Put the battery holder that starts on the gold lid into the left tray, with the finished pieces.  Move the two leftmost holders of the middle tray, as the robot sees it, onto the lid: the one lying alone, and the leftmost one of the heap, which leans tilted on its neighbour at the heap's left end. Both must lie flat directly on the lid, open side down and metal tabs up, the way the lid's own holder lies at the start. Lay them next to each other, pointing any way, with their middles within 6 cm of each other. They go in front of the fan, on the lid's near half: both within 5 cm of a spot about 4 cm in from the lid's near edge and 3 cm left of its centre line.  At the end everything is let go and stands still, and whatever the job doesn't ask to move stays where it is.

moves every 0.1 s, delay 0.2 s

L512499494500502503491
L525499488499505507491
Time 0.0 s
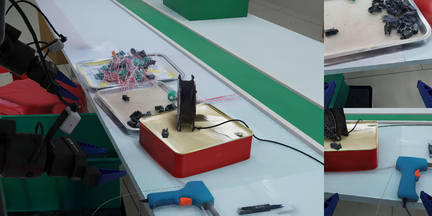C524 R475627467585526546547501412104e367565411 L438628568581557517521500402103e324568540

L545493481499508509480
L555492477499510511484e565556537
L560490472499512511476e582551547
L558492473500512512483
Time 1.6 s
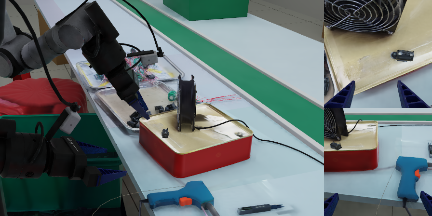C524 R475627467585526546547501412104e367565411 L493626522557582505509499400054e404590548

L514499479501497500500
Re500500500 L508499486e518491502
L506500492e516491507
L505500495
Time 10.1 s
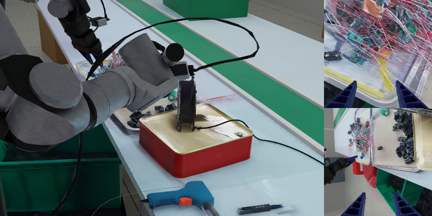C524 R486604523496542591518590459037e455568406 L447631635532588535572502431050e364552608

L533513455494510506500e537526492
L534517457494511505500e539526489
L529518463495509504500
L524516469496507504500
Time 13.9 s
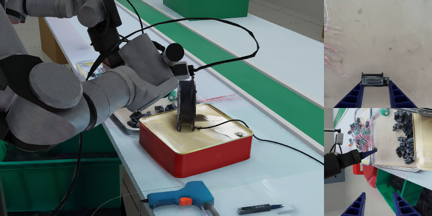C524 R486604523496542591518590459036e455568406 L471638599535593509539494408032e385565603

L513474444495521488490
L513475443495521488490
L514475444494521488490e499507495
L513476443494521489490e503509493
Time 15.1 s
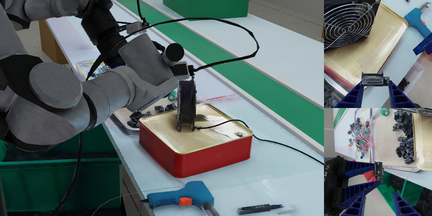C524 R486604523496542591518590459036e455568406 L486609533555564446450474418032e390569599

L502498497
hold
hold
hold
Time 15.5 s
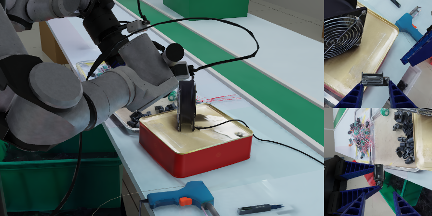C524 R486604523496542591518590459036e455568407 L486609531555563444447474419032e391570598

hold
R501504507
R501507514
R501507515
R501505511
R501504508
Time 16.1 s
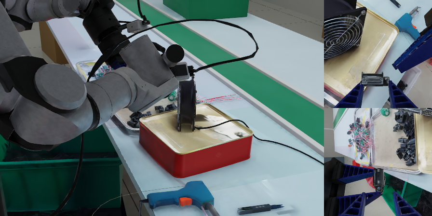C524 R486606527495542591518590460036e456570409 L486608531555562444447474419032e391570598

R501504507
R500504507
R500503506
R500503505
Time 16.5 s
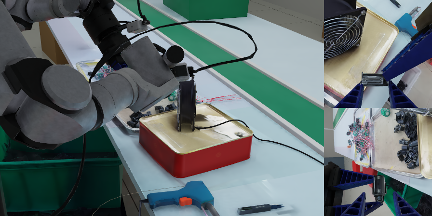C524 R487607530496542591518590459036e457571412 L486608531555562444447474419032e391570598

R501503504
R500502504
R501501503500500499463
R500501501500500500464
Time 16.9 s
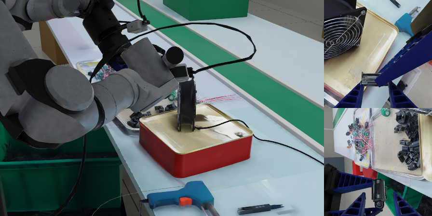C524 R486608532496542591518590459030e457572414 L486608530555562444447474419032e391570598

R501501500500500500478
R500500500500500500487
R500500500500500500487
R500500500500500500487
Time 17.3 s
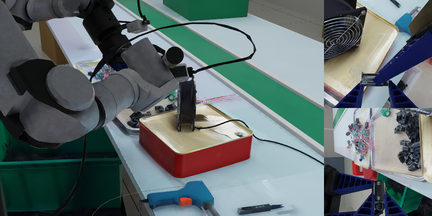C524 R487608532495542591518590460014e458572414 L486608531555563444447474419032e391570598

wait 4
L500500500500500500522
L500500500500500500522
L500500500500500500518
hold
hold
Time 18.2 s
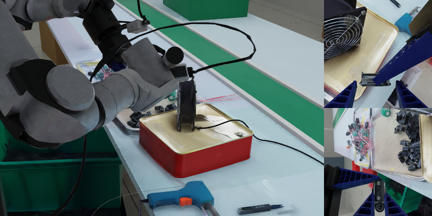C524 R486608532495542591518590460014e458572414 L486608531555563444447474419053e391570598

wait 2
R503503497499501498490 L494494506500499501500
R505506495497501496490 L489488511500497502500
R508512490492502488490 L493495525499491505500
R512515488488503479490 L497505535498485509500
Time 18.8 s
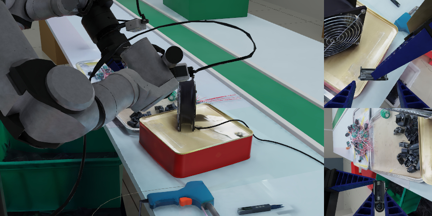C524 R489610531500546589523587455014e458570413 L484606534555564446451472417053e389568600

R511514488485502475490 L505522546497479513500
R510515487484502473490 L513533551496475515500
R510515487483502472490 L515539554496473516500
R509518487483503473490 L516538553497474515500
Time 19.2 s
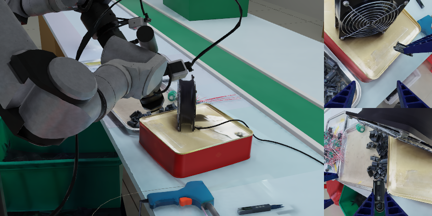C524 R496618524525561575549559436014e457570411 L487616553557572460486461409053e388568600

R509517488484503474490 L516537553496474515496
R508519487484503474490 L515537553496474516500
R506519491486503479490 L513532547497477514500
R503521494488502484490 L512527540497480512500
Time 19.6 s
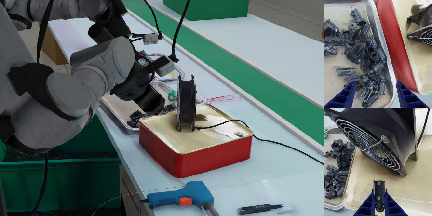C524 R502624519555561557561518423014e452577416 L493631574551583477529458414050e394569597

R504518497492501488490 L508520529498486509500
R501518499495501494490 L506514521499490506500
R500511500497501498490 L503507510500495503500
R499505499 L501502503
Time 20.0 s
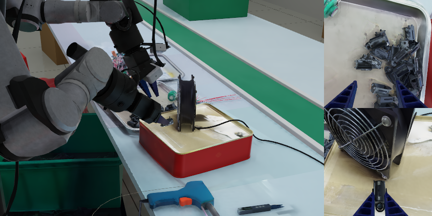C524 R504630518565558550561501420014e447582420 L496639584545588483549460423050e401569595

hold
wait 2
R500502499 L501502501500502500500
R500503499 L501505501500504500500
R499503499 L502505501500504500500
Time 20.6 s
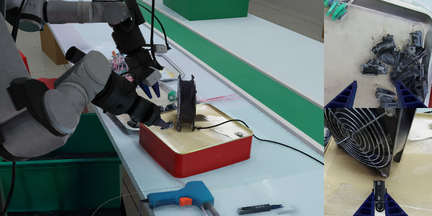C524 R504631518565558549560500420014e446583421 L496639584544588483549461422050e403569595

R499502500 L502504501500503500500
R499503500 L502504501500502499500
R499503500 L502505500500502499500
R499503500 L502505500499502500500
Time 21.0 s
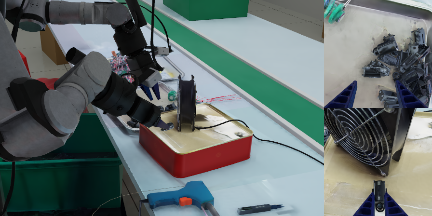C524 R504632518565558549560500420014e446583421 L497642585544588481544461419050e404569594

R499503501 L502504500
R499503501 L503503500
R499503501 L503504499
R499503500 L504505499
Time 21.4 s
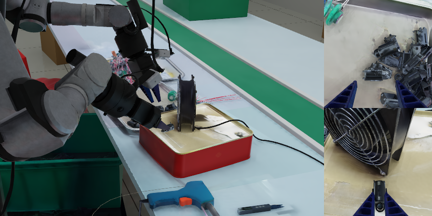C524 R504632518565558549560500420014e446583421 L497643585543588480544460419050e406569593

R498502500 L503504500
R498503500 L503504499
R499503501 L503504499
R499503501 L503505499
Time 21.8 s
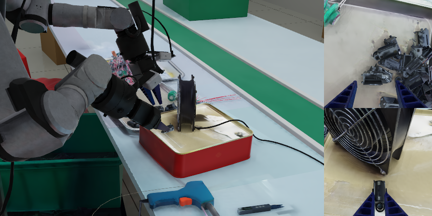C524 R504633518565558549560500420014e446583421 L498645584543588480544460419050e407569592

R499502501 L503504500
R499503500 L502502500
R499504500
R499505500
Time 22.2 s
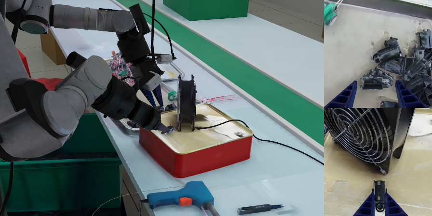C524 R504634518565558549560500420014e446583421 L499647584543588480544460419050e408570591

R498505501
R498505501
R498505500
R498506499
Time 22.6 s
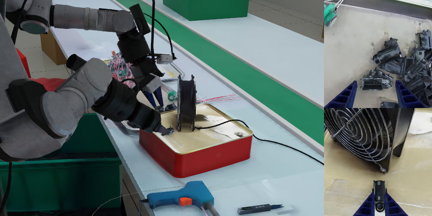C524 R504635518565557550561500420014e445584421 L499647584543588480543460419050e408570591

R500500500500500500490
hold
hold
hold
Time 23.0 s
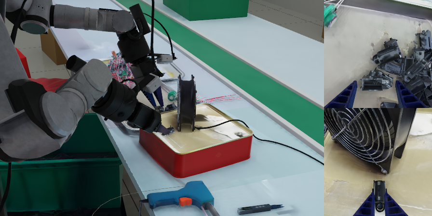C524 R504635518565557550561500420014e445584421 L499647584543588480543460419050e408570591

hold
R500501500500500500518 L500500500500500500460
R500500500500500500518 L500500500500500500460
R500500500500500500514 L500500500500500500464
L500500500500500500468
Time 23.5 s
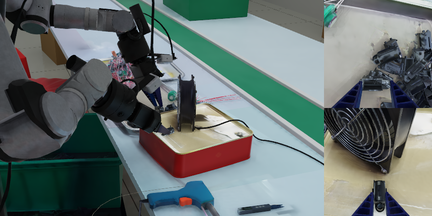C524 R504635518565557550561500420029e445584421 L499647584543588480543460419032e408570591

L500500500500500500468
L500500500500500500468
hold
R497493498 L496493501499501499490
R494486496 L493486503
R490481495504502504500 L487477497496504495490
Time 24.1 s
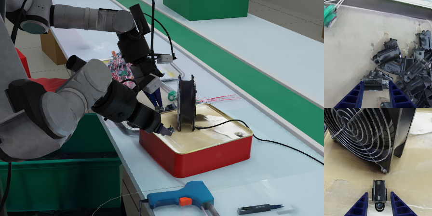C524 R504634518565557550561500421030e445584421 L499646584544587479542459419032e406570592

R486478496507505509500 L485471488493508491490
R484481500513509516500 L481470471490513484490
R483484505518512522500 L481469454486516479490
R483486506519513523500 L477471448484517478490
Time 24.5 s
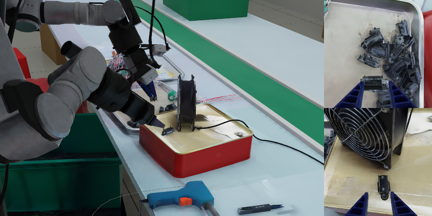C524 R497626518559562552551522417030e443584418 L493632575554574461520443420032e393572595

R483485507519513523500 L479469450484517478490
R483487506518513524500 L479470451484517479490
R485487506518513523500 L480470451484517479490
R485487506519513523500 L482474457486515481490
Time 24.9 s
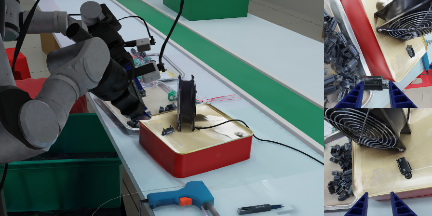C524 R490621520548565559525554420030e438585417 L485621555559546434483427434032e383578591

R486488506519513523500 L484478464488513484490
R488488505519513523500 L489485475492509489490
R488489505519513524500e473508504 L492490484494506493490
R489490505518513524500e471508506 L496495493497503497490
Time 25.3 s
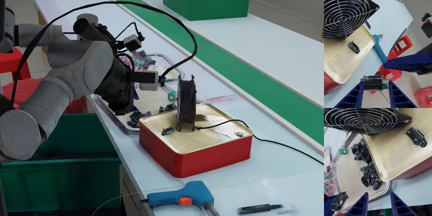C524 R483616524537561570484579441030e429588418 L478611539552518416452425454032e381583584

R490490506518513524500 L499499498
R491491505518513524505
R492493504518514524505
R493493505518514524505
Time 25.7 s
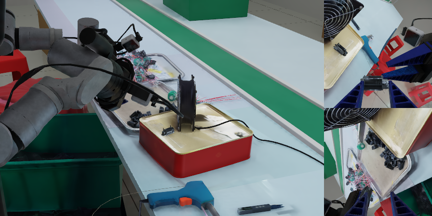C524 R478611526531553579451580466032e419590420 L478610538551516415450425456032e382584583

R492493505518513524500
R494495504516511521500e483498497
R495496503513510518500e488497494
R494499502509506513500
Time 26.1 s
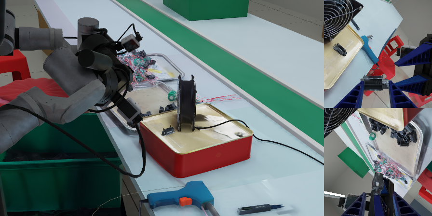C524 R476607529531541586423564498036e409591421 L478610537551516415450425456032e382584583

R495499502507504509500
R498500501503502505500
R498501501e502499497
Re503499496
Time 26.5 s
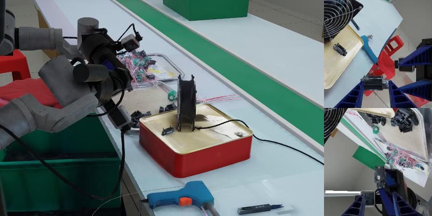C524 R474607529532536588415553509036e406590420 L478610537551516415450425456032e382584583

hold
hold
hold
R502504508
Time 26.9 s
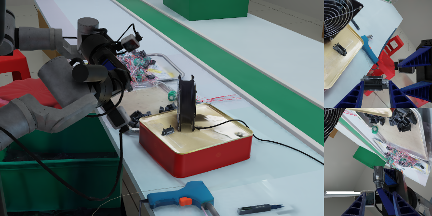C524 R474607530531536588415552509036e406590420 L478610537551516415450425456032e382584583

R504507513
R504506514
R503504510e512501500
R503503509e513500496
R502504507
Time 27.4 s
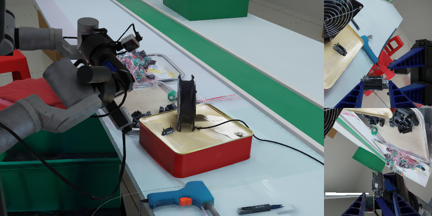C524 R476609534532537588415552509036e409591423 L478610537551516415450425456032e382584583

R501503506
R502502506
R502501507e509500498
R502501506e511499496
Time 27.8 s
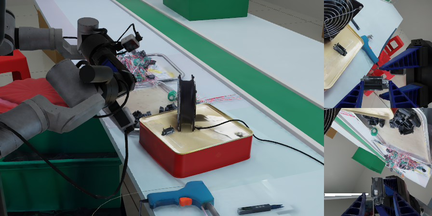C524 R477611537531537588415552509036e413591423 L478610537551516415450425456032e382584583

R500502504
R500502502500500500464
R500501501500501500464
R500500501500501500477
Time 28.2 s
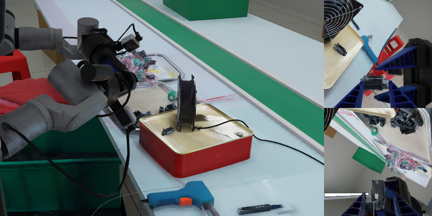C524 R477611538532537587415552509017e415591423 L478610538551516415450425456032e382584583

R500499501501500500489e502499498
R499499500501500500489e503499497
R499499500500500500489
hold
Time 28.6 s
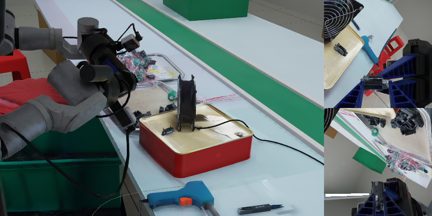C524 R477611538532536587415552509011e415591423 L478610538551516415450425456032e382584583

hold
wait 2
L500500500500500500521
L500500500500500500521
L500500500500500500517
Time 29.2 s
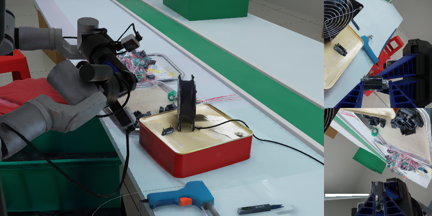C524 R477611539532536587415552509011e415591423 L478610538551516415450425456042e382584583

hold
hold
hold
hold
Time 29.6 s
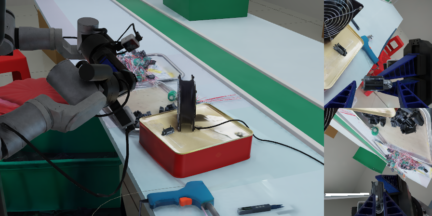C524 R477611538532537587416553509011e416591421 L477610538551516415450425456052e381584584

R503502497498498497490 L496499507
R505502493495496494490 L492498513
R507503491489493486490 L488497522
R510503490485490479490 L484495527
R510502490483488476490 L485496526
R509503491481487475490 L488497522
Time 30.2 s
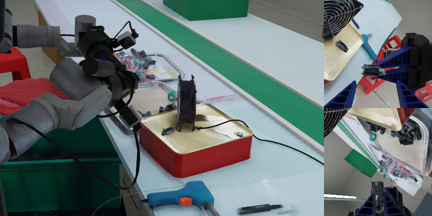C524 R480614534531545583429570488011e423589419 L472608546550516415450425456052e379582586

R508502492481486476490 L492497516
R508502492482486476490 L494498512
R508503492482487475490 L497499506
R507504492481487475490 L499500503
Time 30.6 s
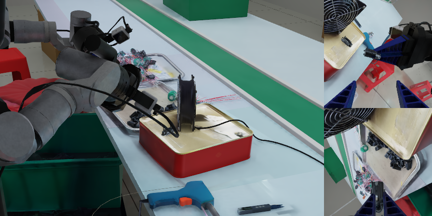C524 R483616530533556576458581459011e433586417 L469607552551516415450425456052e377581588

R507503493481486476490
R508503493482486476490
R508504492482487475490
R507505492481487476490
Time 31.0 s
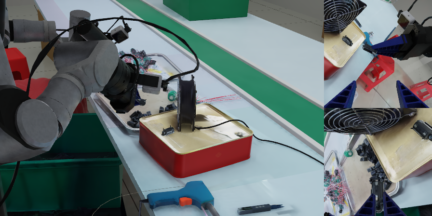C524 R487618526541563566497573432011e442583417 L469607552551516415450425456052e376581588

R508508496481486476490 Le501504495
R511511499481486476490e508500512 Le501504495
R513519502480487476490e505503516
R515521507481487476490
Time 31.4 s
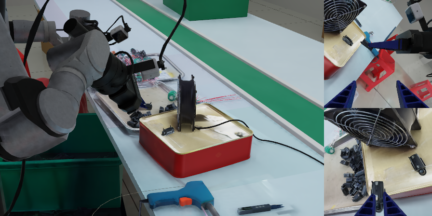C524 R492623523554563555538540417011e448582420 L469607552551516415450425456052e376581588

R514522508483489480490
R512520508486490483490
R509514507490493487490
R506510504493495491490
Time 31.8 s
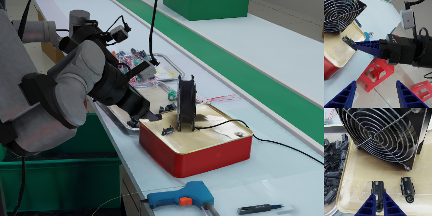C524 R498631526564558550558507419011e450582426 L469607552551516415450425456052e377581588

R502504504497497496490
R501502502
R500499502
hold
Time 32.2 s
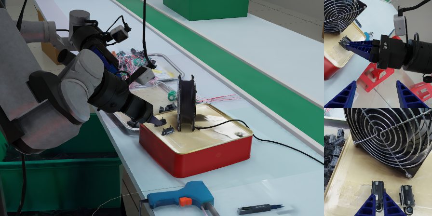C524 R499633526565557550561500420011e451582428 L469607552551516415450425456052e377581587

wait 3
R500502501
R500505501
R500505500
R499505499
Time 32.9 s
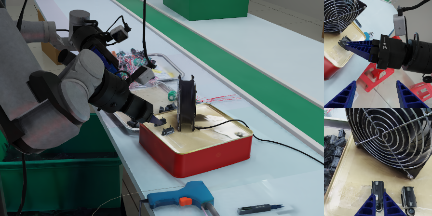C524 R500633527565557550561500421011e451582428 L469607552551516415450425456052e377581587

R499506499
R499507499
R499506499
R499506499
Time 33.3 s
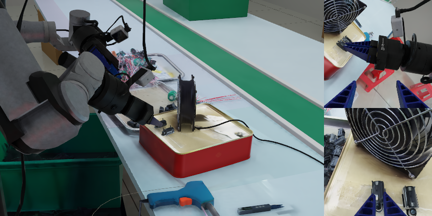C524 R500634527565557550561500421011e450583428 L469607552551516415450425456052e377581587

R499506499
R499507498
R500500500500500500490
R500500500
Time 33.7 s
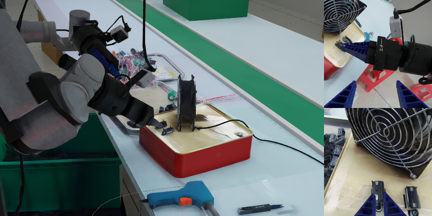C524 R500635528566556551561500421011e450583429 L469607552551516415450425456052e377581587

hold
hold
hold
R500501500500500500520
